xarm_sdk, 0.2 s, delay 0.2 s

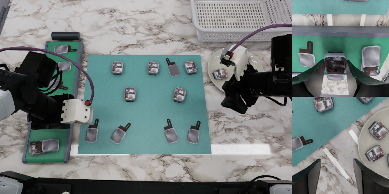R 279 -230 111, 34 53 -78, 83 -55 -1, 59. L 205 263 64, 3 -19 -98, -100 -3 -3, 38. Camera 7 3 704, 40 0 -92, 2 -100 1
right.set_servo_cartesian([279.0, -230.2, 111.2, -179.3, -38.9, 56.0])
right.set_gripper_position(561)
left.set_servo_cartesian([205.4, 263.4, 64.1, -178.4, -11.1, -88.9])
left.set_gripper_position(363)

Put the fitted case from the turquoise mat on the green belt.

right.set_servo_cartesian([278.9, -230.1, 111.2, -179.3, -39.0, 56.0])
right.set_gripper_position(573)
left.set_servo_cartesian([196.3, 260.9, 45.9, -180.5, -12.5, -88.6])
left.set_gripper_position(260)
